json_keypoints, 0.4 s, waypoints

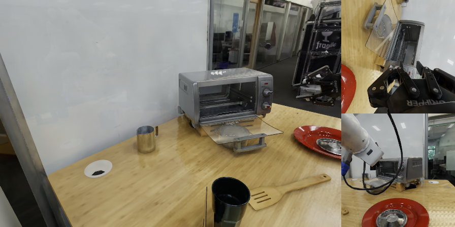R 508 -209 228, 91 18 -37, 35 12 93, 41. Camera 315 553 434, 70 -58 -41, -65 -76 -2
{"arm": {"points": [399.1, -230.8, 273.0, 497.5, -212.5, 199.9, 519.2, -205.1, 256.8]}}

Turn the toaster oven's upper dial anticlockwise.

{"arm": {"points": [444.2, -259.2, 225.8, 554.3, -271.6, 170.4, 566.9, -275.6, 230.6]}}
